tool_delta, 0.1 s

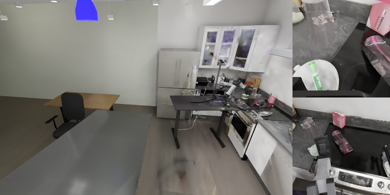R 2011 1110 2523, 78 54 31, 36 1 -93, 45. Camera 1230, 0 42 91, 100 0 0

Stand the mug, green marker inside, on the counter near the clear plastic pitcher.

R491492527502497499501
